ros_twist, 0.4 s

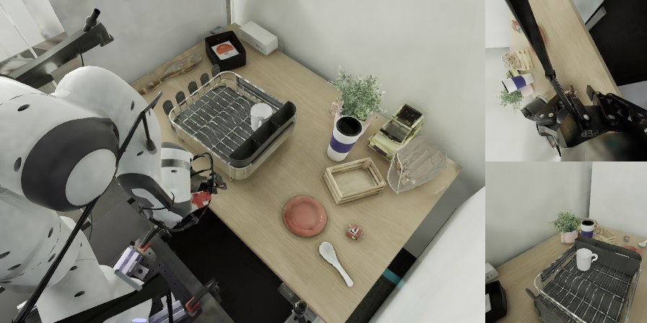R 409 58 271, 60 -28 -75, -58 49 -65, 38. Camera 134 -315 1168, 38 37 -85, 70 -72 0

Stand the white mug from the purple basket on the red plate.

twist: {linear: {x: -0.037, y: 0.133, z: -0.006}, angular: {x: 0.19, y: 0.05, z: 0.15}}
gripper: {position: 0.038}
